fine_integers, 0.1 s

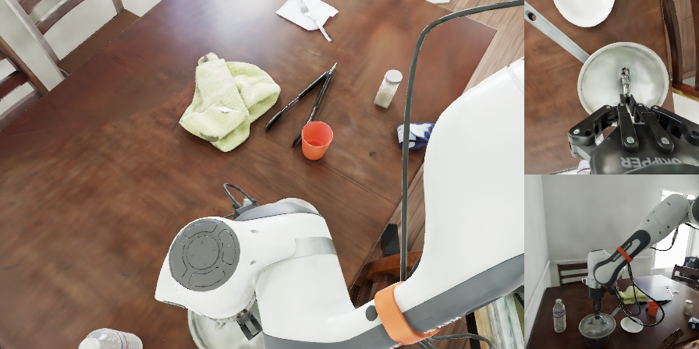R 591 150 150, -3 0 -100, -65 76 2, 12. Camera 539 233 825, 4 -46 -89, -100 -8 0
59143,15011,15044,10824,-29170,-115,1234

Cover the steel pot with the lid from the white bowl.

59630,14952,13897,10805,-29422,17,1
